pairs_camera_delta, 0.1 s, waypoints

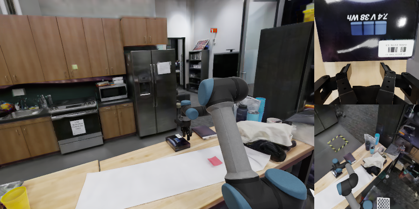R 235 263 1222, 7 95 29, -38 -25 89, 55. Camera 677, -6 -95 -30

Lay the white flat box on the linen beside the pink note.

position x=+4 y=-17 z=-3 rotation rx=+0.1 ry=-0.2 rz=+0.4 grip=+1
